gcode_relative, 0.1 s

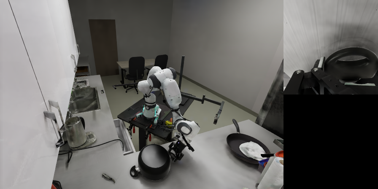R 324 393 21, 49 -34 -80, 58 81 1, 83. Camera 1088 642 967, -74 -51 -45, -57 82 0

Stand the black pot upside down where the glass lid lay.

G91 G1 X-0.4 Y0.1 Z-0.3 A0.0 B0.0 C0.0 S42.6
